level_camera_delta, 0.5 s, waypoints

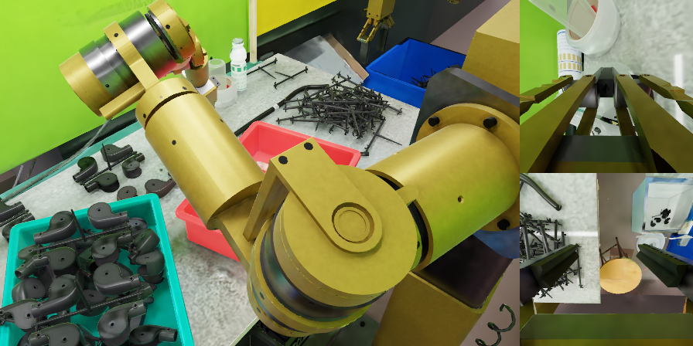R 336 588 1156, 0 100 -2, 64 1 77, 91. L -153 641 959, -9 78 62, 65 52 -55, 0. Camera 670, 0 67 74, 100 -1 0

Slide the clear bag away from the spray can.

R500500500 L499500468499500500500
